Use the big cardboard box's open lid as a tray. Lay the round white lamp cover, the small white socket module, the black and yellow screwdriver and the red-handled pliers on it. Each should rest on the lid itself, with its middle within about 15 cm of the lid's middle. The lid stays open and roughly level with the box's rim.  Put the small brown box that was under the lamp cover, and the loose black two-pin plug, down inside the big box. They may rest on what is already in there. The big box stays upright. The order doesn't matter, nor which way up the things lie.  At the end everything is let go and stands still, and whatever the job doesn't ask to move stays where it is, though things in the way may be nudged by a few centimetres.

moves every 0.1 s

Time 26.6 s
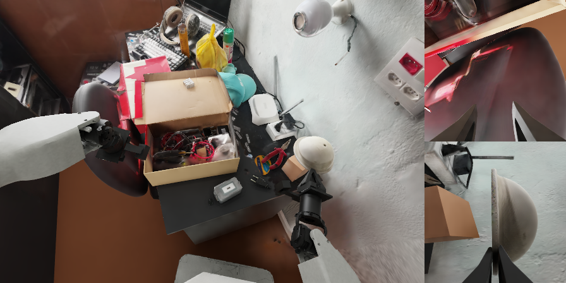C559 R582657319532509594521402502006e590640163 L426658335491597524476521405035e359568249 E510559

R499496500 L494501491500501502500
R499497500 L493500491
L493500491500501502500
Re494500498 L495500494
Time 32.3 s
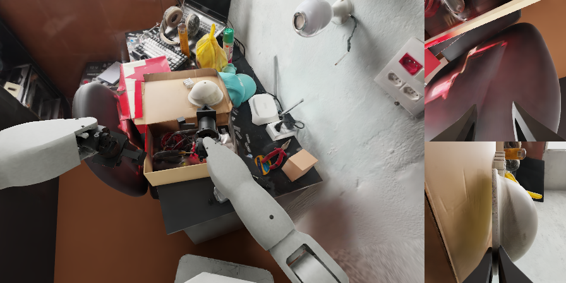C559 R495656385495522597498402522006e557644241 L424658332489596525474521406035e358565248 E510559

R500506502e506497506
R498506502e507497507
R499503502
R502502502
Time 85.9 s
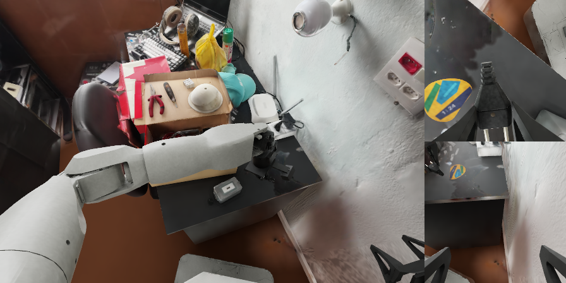C559 R612646266480557580597501524088e559627135 L547681324521597488445501417032e434619293 E510559

L498500501
L497504495
L498501497
hold
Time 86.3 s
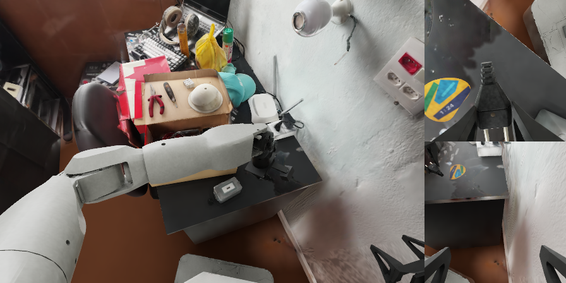C559 R612646266480557580597501524088e559627135 L546682323520597487445500417032e433619293 E510559

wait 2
L493490504
L485481508501500498490
L480465510501498498490
L478453509502497498490
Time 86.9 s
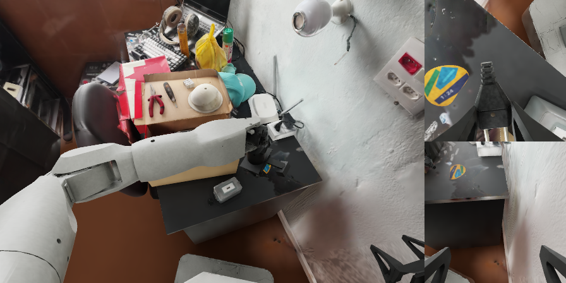C559 R612646266480557580597501524088e559627135 L541674324522597487446501416032e428616293 E510559

L476449511503498499490
L472451512503499500490
L467468516502498501490e474483500
L465481519502497502490e475487497
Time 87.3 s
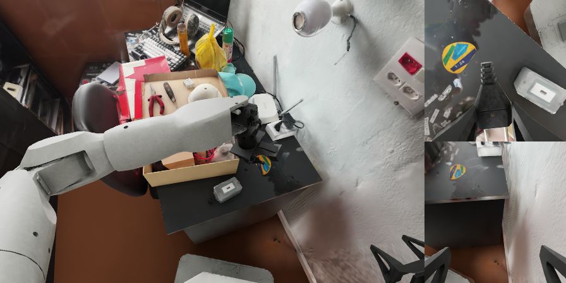C559 R612646266480557580597501524088e559627135 L531656330523597491449504414032e418609295 E510559

L466490518502498502490
L466498515501499503490
L467498518501498504490
L467499520501498504490
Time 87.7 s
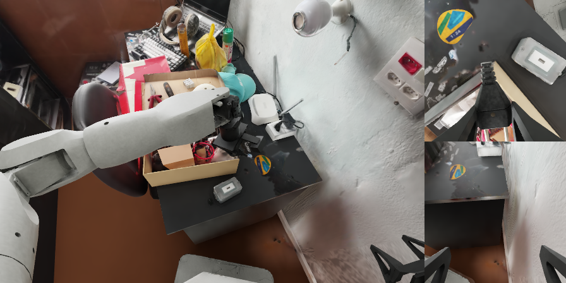C559 R612646266480557580597501524088e559627135 L518656335519598492450503413032e410605294 E510559

L470505522502498504490
L471511525502497505490
L474514523502498506490
L487521517502498506490
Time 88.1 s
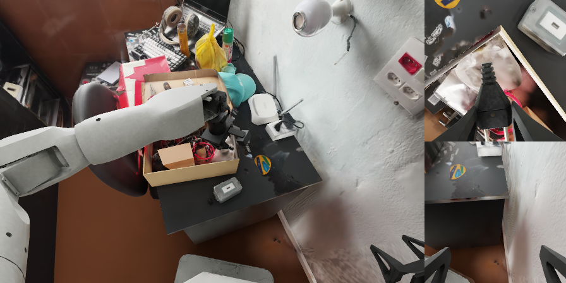C559 R612646266480557580597501524088e559627135 L508661344512599495453501411032e407603293 E510559

L498524512502498506490
L504524508501499505490
L507519505501500503490
L505508504
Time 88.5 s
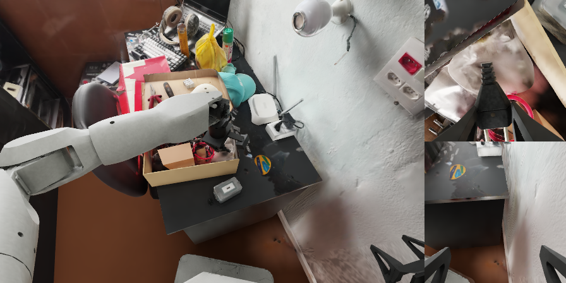C559 R612646266480557580597501524088e559627135 L508670346506600496455499411032e411605294 E510559

L502506503
L501509502
L501510501
L502509500
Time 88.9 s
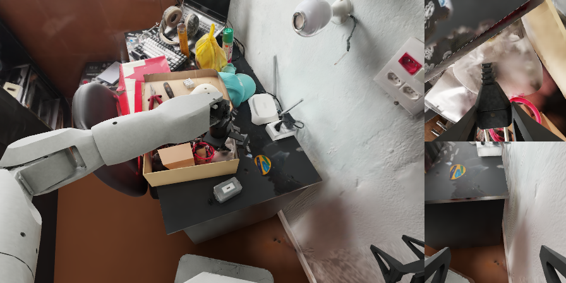C559 R612646266480557580597501524088e559627135 L508673348506600497456500410032e412606294 E510559

L502509498
L502508499
L501507500
L501507500
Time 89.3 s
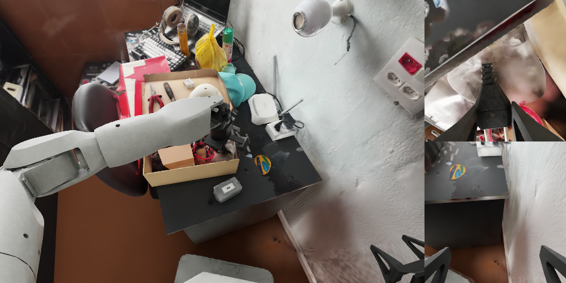C559 R612646266480557580597501524088e559627135 L508676348506600497456500410032e413607294 E510559

L501504500
L501502500
hold
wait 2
L501499500500500500518
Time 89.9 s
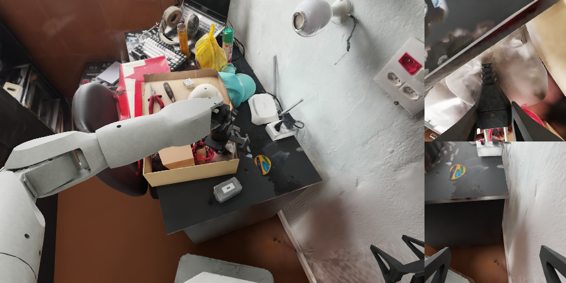C559 R612646266480557580597501524088e559627135 L508677348506600497455500411033e413608294 E510559

L501499500500500500518
L501500500500500500517
hold
hold
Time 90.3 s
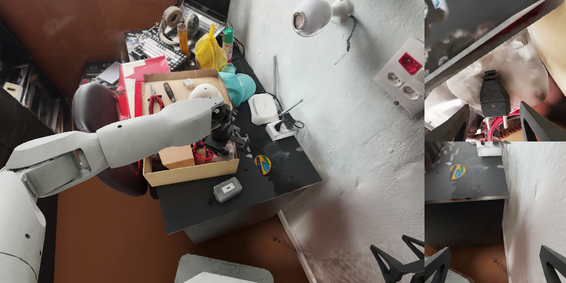C559 R612646266480557580597501524088e559627135 L509677348506600497455500411050e413608294 E510559

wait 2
L499492500
L500485500
L495473498
L492461497
L477456491501499500512
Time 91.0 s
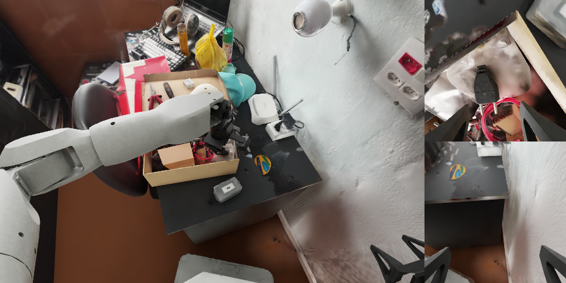C559 R612646266480557580597501524088e559627135 L508667345506600496455499411052e409604294 E510559

L466459484501499500512
L462472477500500501525
L464483478500499501520
L469487476499499501510
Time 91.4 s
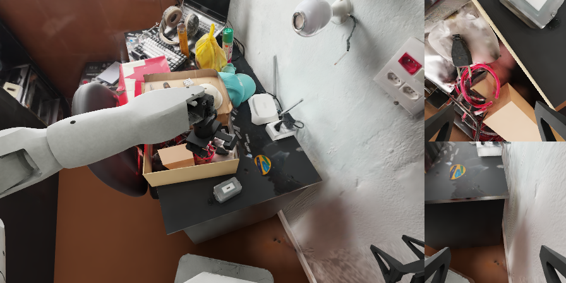C559 R612646266480557580597501524088e559627135 L495656337506600498455501411079e396597289 E510559

L481492485
L482491485500500500510
L479489483500499500510
L475489477499499500506
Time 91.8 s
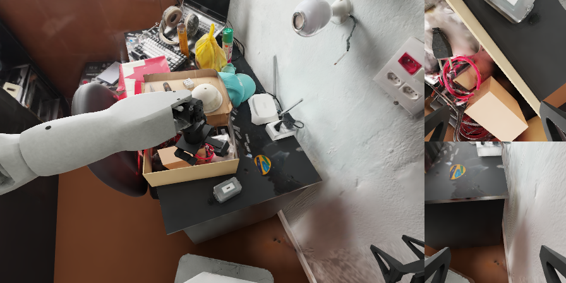C559 R612646266480557580597501524088e559627135 L489652330506600498454501411089e388593284 E510559

L478493483
L483493487e483484490
L487493490e486485493
L488492493
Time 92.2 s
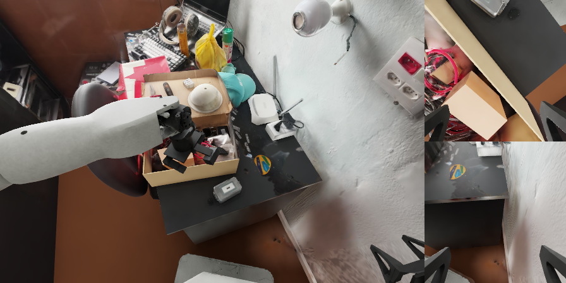C559 R612646266480557580597501524088e559627135 L482651324506600496455499411089e382589279 E510559

L491490497
L492493497
L493494496
L493494496
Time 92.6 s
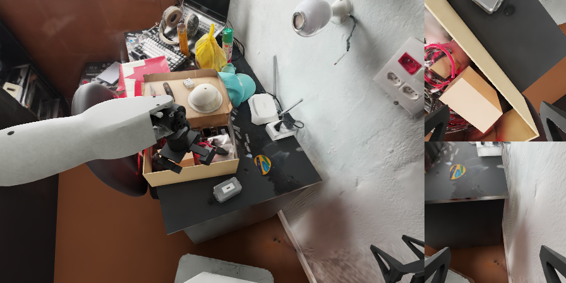C559 R612646266480557580597501524088e559627135 L480649323506600496455499411089e379587278 E510559

L493494496
L494495496
L496496497
L498498499
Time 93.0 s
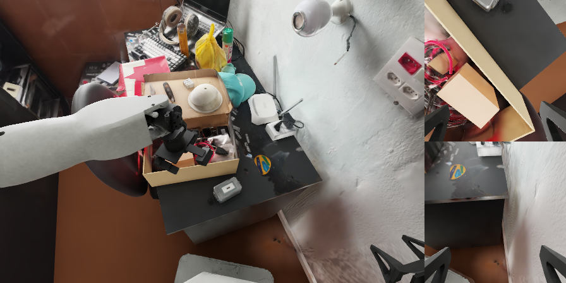C559 R612646266480557580597501524088e559627135 L478647322506600497455500411089e378585276 E510559

hold
hold
hold
hold
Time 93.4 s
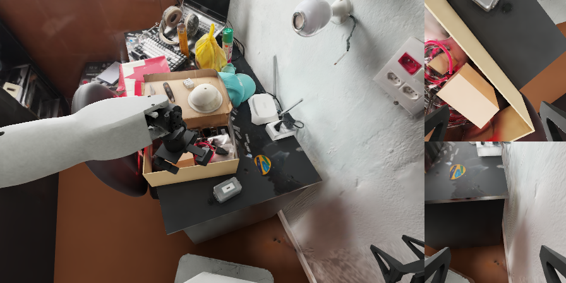C559 R612646266480557580597501524088e559627135 L478647322506600497455500411089e378585276 E510559

hold
hold
hold
hold
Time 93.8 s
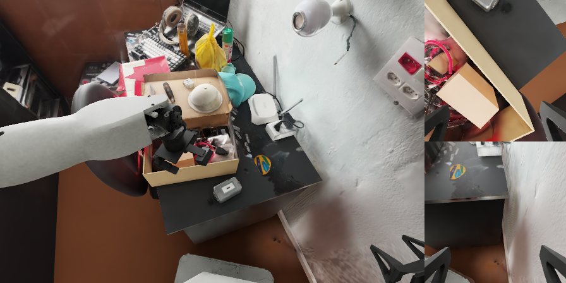C559 R612646266480557580597501524088e559627135 L478647322506600497455500410089e378585276 E510559

hold
hold
hold
hold
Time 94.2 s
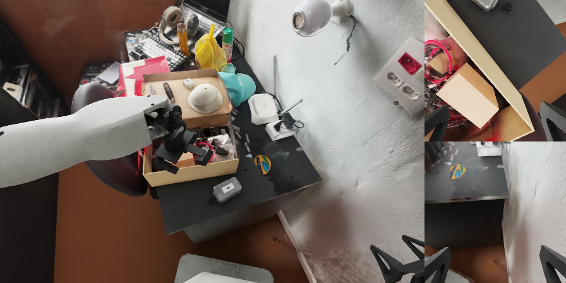C559 R612646266480557580597501524088e559627135 L478647322506600497455500410089e378585276 E510559

done
